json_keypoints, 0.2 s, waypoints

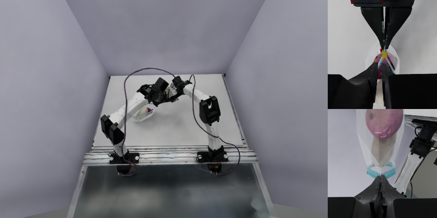R 348 47 177, -24 82 -51, -80 -46 -37, 2. L 327 65 226, 47 -19 -86, -81 -49 -33, 7. Camera -152 13 951, 50 1 -87, -1 -100 -2
{"right": {"points": [376.8, -51.5, 238.2, 357.2, 52.6, 180.6, 339.5, 42.4, 172.4]}, "left": {"points": [270.2, 88.1, 329.4, 315.8, 58.2, 221.6, 337.4, 71.2, 230.5]}}

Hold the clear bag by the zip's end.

{"right": {"points": [377.8, -50.8, 232.8, 354.6, 54.0, 178.2, 338.5, 44.7, 170.9]}, "left": {"points": [267.1, 95.4, 327.7, 303.1, 64.2, 215.5, 337.8, 84.3, 229.0]}}
